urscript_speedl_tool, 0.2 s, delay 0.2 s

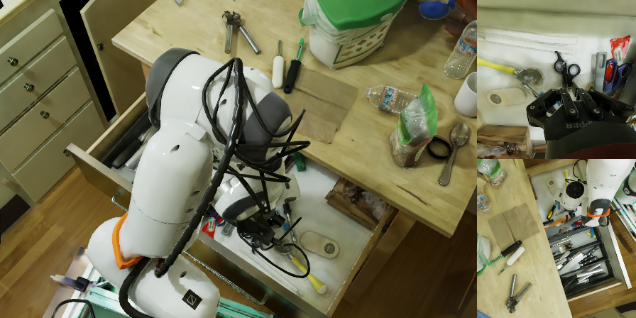R 58 1204 510, 0 100 0, -84 0 55, 21. Camera 1032, 0 86 51, 100 0 0

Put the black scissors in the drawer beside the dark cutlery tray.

speedl(in_tool([-0.002, -0.001, 0.001, 0.00, 0.00, 0.00]), a=5)
rq_move(152)
